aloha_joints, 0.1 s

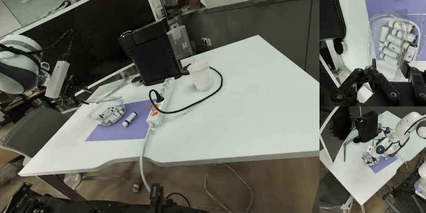R joints -18 17 33 -136 -93 156 26, 539 137 152, 52 -18 -84, -79 28 -55, 54. Camera 39 -427 363, 76 39 -52, 21 -90 -38
[-0.319, 0.294, 0.579, -2.380, -1.615, 2.718, 0.460, 0.62]

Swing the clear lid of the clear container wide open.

[-0.327, 0.272, 0.580, -2.398, -1.605, 2.729, 0.446, 0.63]
